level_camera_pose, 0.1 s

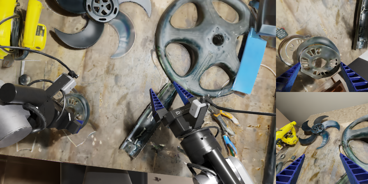R 186 686 33, -40 36 84, 89 36 26, 87. L -92 750 -42, 38 93 -3, 76 -33 -56, 94. Camera 861, 16 99 3, 99 -16 0
R546672258460536584589536526087 L477687240538593497576467444094

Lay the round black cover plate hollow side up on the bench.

R542669258450537578582549529079 L479685242551586495572454448053
